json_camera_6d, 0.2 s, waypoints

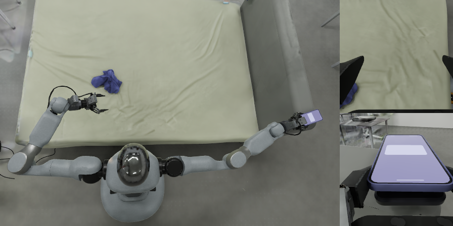R 922 43 1408, 90 -21 39, 31 93 -19, 83. L -421 -68 1381, 73 -8 68, 29 93 -21, 98. Camera 1723, 17 -26 -95
{"right": {"position": [0.922, 0.043, 1.408], "rotation": [0.323, -0.290, -0.901, 0.306, 0.933, -0.191], "gripper": 0.083}, "left": {"position": [-0.421, -0.068, 1.381], "rotation": [0.614, -0.351, -0.707, 0.291, 0.933, -0.211], "gripper": 0.098}}

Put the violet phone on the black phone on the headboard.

{"right": {"position": [0.925, 0.044, 1.413], "rotation": [0.318, -0.296, -0.901, 0.305, 0.932, -0.198], "gripper": 0.061}, "left": {"position": [-0.421, -0.068, 1.381], "rotation": [0.614, -0.353, -0.706, 0.293, 0.933, -0.211], "gripper": 0.098}}
